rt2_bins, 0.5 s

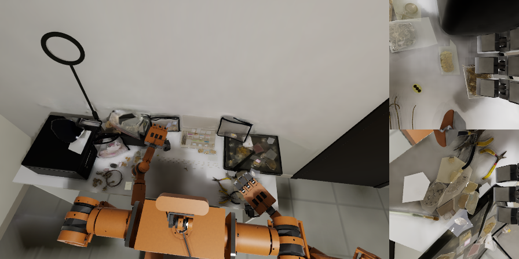R 257 -337 98, 11 -16 -98, -99 10 -13, 87, tips -129 -41 141, -190 -138 127, -167 -168 125, -143 -195 111. L 573 231 37, -25 8 -96, 74 66 -14, 51, tips -134 59 130, -145 117 129, -121 144 128, -95 168 117. Camera -89 -36 1356, 53 4 -85, 10 -99 2

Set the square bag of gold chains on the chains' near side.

0 128 128 128 128 128 128 62 128 128 128 128 128 128 128 128 128 128 128 128 128 128 125 127 128 128 149 128 128 128 128 128 128 128 128 128 128 128 128
